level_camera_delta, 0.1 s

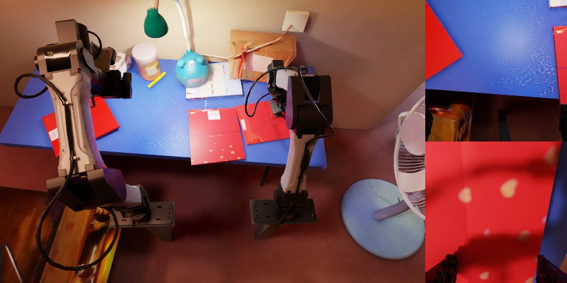R 300 856 587, 47 88 7, 87 -47 15, 59. L -279 575 465, 1 90 43, 100 -2 1, 94. Camera 884, 0 88 47, 100 0 0

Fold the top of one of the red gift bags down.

R509512491502505477499 L500500500
